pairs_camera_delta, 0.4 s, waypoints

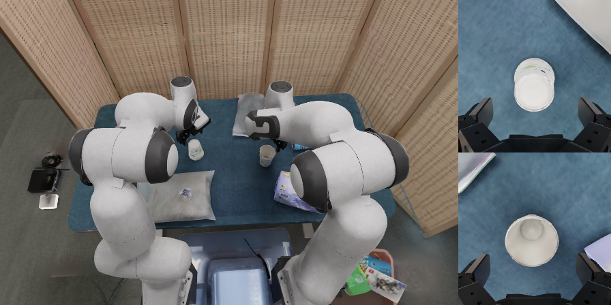R 169 -37 1165, 1 54 84, 74 57 -37, 85. L -157 -64 1207, 1 54 84, -68 62 -39, 85. Camera 1121, -1 -54 -84

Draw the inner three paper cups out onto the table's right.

done
